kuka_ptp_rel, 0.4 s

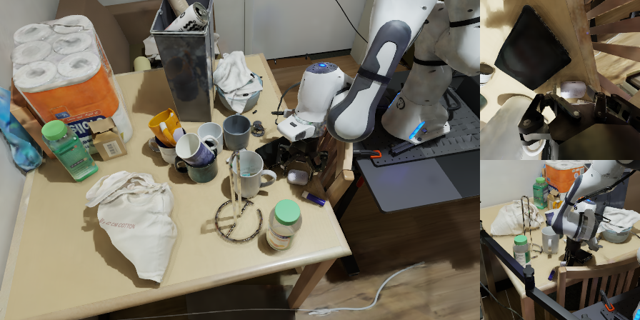R joints 8 15 13 -149 50 171 -95, 428 143 13, 11 23 -97, -90 43 0, 75. Camera 692 619 802, -11 -58 -81, -98 19 -1

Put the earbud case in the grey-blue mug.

PTP_REL {A1 7.25, A2 -6.76, A3 -9.68, A4 -1.19, A5 -19.11, A6 -7.26, A7 31.49}
GRIP(75.6)
